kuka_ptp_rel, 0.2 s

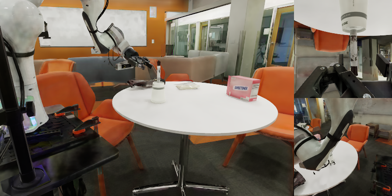R joints 27 41 -1 -95 -59 95 137, 621 54 186, 11 -90 -42, 99 12 0, 59. Camera -69 -721 328, 63 71 -30, 75 -66 0

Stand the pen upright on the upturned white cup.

END
